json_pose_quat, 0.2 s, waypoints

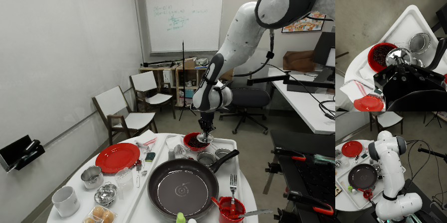R 484 -335 114, 2 3 -100, -71 70 1, 2. Camera 416 462 674, 30 -84 -45, -95 -30 -7
{"arm": {"position": [0.484, -0.335, 0.114], "rotation": [0.014, -0.388, 0.922, 0.010], "gripper": 0.002}}

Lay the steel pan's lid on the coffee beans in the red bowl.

{"arm": {"position": [0.508, -0.349, 0.116], "rotation": [-0.002, -0.376, 0.927, 0.002], "gripper": 0.000}}
